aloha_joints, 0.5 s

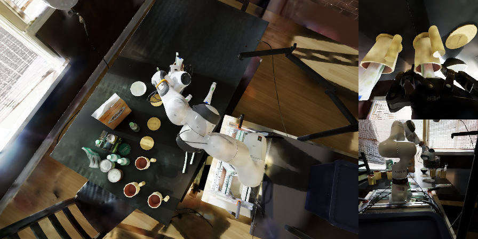R joints 4 53 -37 -102 105 157 -85, 613 -393 102, 53 -22 -82, 40 92 1, 83. Camera 321 139 1337, 8 -23 -97, -95 -32 0
[0.076, 0.927, -0.652, -1.778, 1.829, 2.749, -1.484, 0.94]

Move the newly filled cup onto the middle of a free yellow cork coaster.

[0.080, 0.915, -0.652, -1.789, 1.829, 2.751, -1.494, 0.48]
